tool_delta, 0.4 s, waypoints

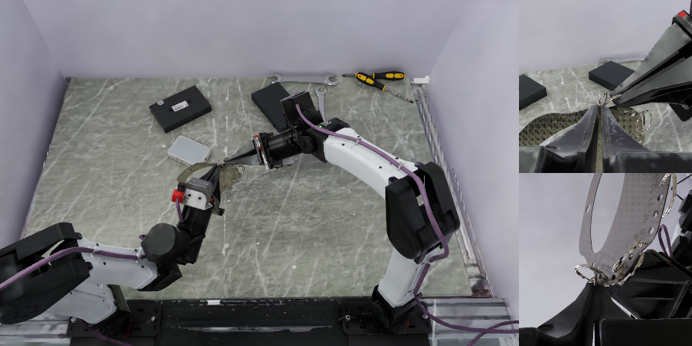R -42 733 466, -88 46 -9, 30 41 -86, 1. L -74 724 436, 27 -27 92, 96 -2 -28, 3. Camera 952, 2 86 51, 100 -3 0

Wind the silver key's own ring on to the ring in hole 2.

R500501499500500500499 L506499499500477500515
